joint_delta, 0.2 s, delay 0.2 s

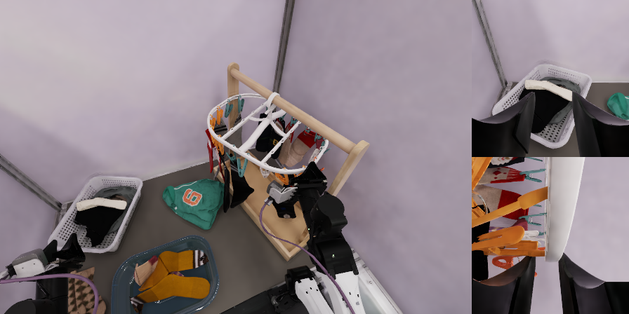R joints -11 33 57 -20 5 -89, 229 -403 428, 96 -29 5, -6 -1 100, 23. L joints 3 40 38 15 2 -1, 319 315 348, 98 1 20, 1 -100 0, 42. Camera -59 -41 916, 63 -26 -73, -38 -92 0

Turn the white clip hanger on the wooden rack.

R504501500506506501492 L500500500500500500499
